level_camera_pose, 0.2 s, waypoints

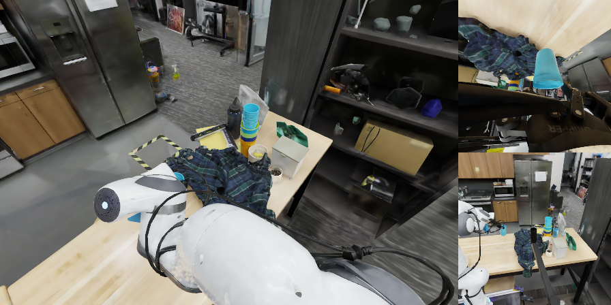R -191 621 442, 14 72 68, -98 1 20, 73. Camera 904, 1 73 68, 100 -1 0
R452655360514572568402501520073

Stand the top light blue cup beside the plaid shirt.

R448660357518571569403500525060
